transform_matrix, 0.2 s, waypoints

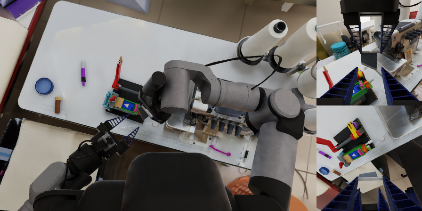R 294 35 247, 0 24 -97, -75 -64 -15, 53. L 256 87 238, 65 -74 -18, -76 -63 -16, 52. Camera 145 -1 1159, 18 0 -98, 0 -100 0
right matrix: 0.658 -0.753 -0.004 0.294 -0.731 -0.640 0.239 0.035 -0.182 -0.154 -0.971 0.247; gripper: 0.053
left matrix: -0.006 -0.760 0.649 0.256 -0.240 -0.629 -0.739 0.087 0.971 -0.161 -0.179 0.238; gripper: 0.052

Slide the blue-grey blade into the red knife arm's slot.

right matrix: 0.612 -0.791 -0.021 0.293 -0.764 -0.597 0.245 0.035 -0.206 -0.134 -0.969 0.247; gripper: 0.012
left matrix: -0.006 -0.760 0.650 0.255 -0.241 -0.630 -0.739 0.088 0.971 -0.161 -0.179 0.239; gripper: 0.014
